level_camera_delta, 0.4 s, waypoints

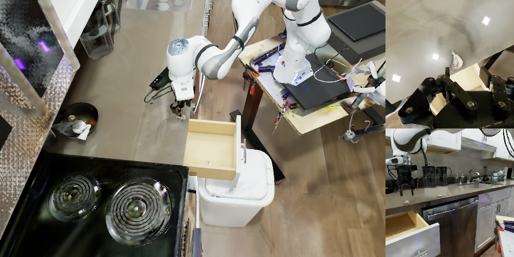R -37 943 713, 2 100 2, 56 -3 83, 60. Camera 1001, 0 84 55, 100 0 0

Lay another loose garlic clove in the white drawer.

R492548496498504502500
